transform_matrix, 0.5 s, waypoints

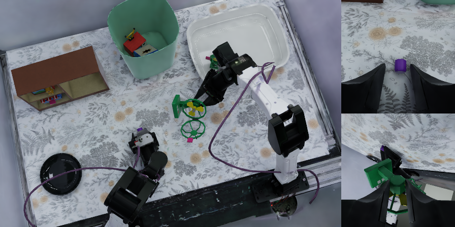R 357 -97 134, -4 58 -82, -74 -57 -36, 28. L 327 132 22, 97 11 -23, 11 -99 0, 44. Camera 57 88 1387, 22 -6 -97, -27 -96 0
right matrix: 0.672 -0.740 -0.037 0.357 -0.590 -0.566 0.576 -0.097 -0.447 -0.365 -0.817 0.134; gripper: 0.028
left matrix: 0.228 0.112 0.967 0.327 0.025 -0.994 0.109 0.132 0.973 0.000 -0.230 0.022; gripper: 0.044

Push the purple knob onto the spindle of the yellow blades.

right matrix: 0.672 -0.739 -0.046 0.357 -0.585 -0.568 0.579 -0.097 -0.454 -0.363 -0.814 0.134; gripper: 0.000
left matrix: 0.231 0.093 0.968 0.327 0.026 -0.996 0.090 0.129 0.973 0.005 -0.233 0.027; gripper: 0.000
